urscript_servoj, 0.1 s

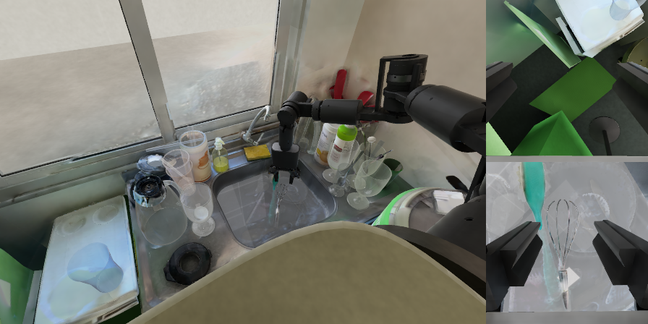R joints -19 53 0 -59 74 74 72, 537 -501 -5, 3 -16 -99, -73 -68 9, 47. L joints -166 -55 127 -119 -82 131 -28, 458 426 410, 28 -1 -96, -64 -75 -18, 78. Torso joints 283. Base. Head -32 46. Camera 107 -31 730, 59 -37 -72, -52 -85 1
servoj([-0.3347, 0.9265, -0.0032, -1.0286, 1.2836, 1.3000, 1.2638]) # right
rq_move(101) # right
servoj([-2.8937, -0.9620, 2.2151, -2.0845, -1.4317, 2.2783, -0.4945]) # left
rq_move(0) # left
set_torso([0.283])
set_base([0.000, 0.000, 0.0000])
set_head([-0.5505, 0.7994])

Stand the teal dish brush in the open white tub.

servoj([-0.3865, 0.8949, 0.0374, -0.9673, 1.3278, 1.1549, 1.1067]) # right
rq_move(98) # right
set_base([0.000, 0.000, -0.0003])
